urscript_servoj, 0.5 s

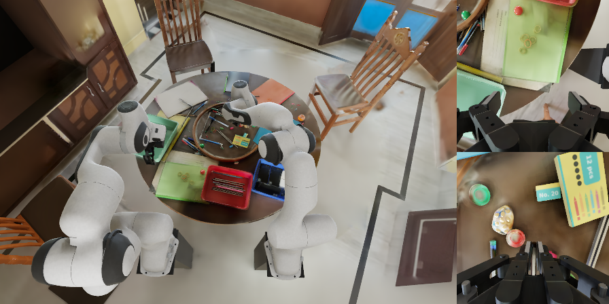R joints 9 47 13 -82 -12 128 107, 691 -75 74, 1 0 -100, -80 60 -1, 7. L joints 0 -40 1 -153 -1 112 46, 330 308 309, -1 -3 -100, -100 -2 1, 85. Camera -191 -30 1257, 50 1 -87, 2 -100 1
servoj([0.1537, 0.8253, 0.2216, -1.4267, -0.2161, 2.2362, 1.8674]) # right
rq_move(234) # right
servoj([0.0051, -0.6988, 0.0177, -2.6679, -0.0170, 1.9531, 0.7960]) # left
rq_move(0) # left

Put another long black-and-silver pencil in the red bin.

servoj([0.1525, 0.8007, 0.2256, -1.4521, -0.2062, 2.2295, 1.8706]) # right
rq_move(255) # right
